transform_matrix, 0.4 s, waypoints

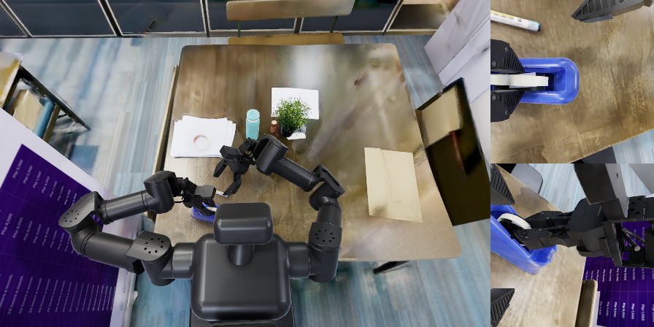R 333 90 186, -42 58 -69, 89 40 -20, 101. L 259 127 106, -6 -39 -92, -97 23 -3, 21. Camera -106 0 1255, 46 -2 -89, -3 -100 1
right matrix: -0.159 0.894 -0.418 0.333 0.706 0.399 0.585 0.090 0.690 -0.202 -0.695 0.186; gripper: 0.101
left matrix: -0.221 -0.973 -0.062 0.259 -0.894 0.227 -0.387 0.127 0.390 -0.030 -0.920 0.106; gripper: 0.021

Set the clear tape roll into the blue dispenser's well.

right matrix: -0.159 0.894 -0.418 0.332 0.706 0.399 0.585 0.091 0.690 -0.202 -0.695 0.186; gripper: 0.100
left matrix: -0.217 -0.974 -0.065 0.259 -0.894 0.225 -0.386 0.129 0.391 -0.026 -0.920 0.110; gripper: 0.040
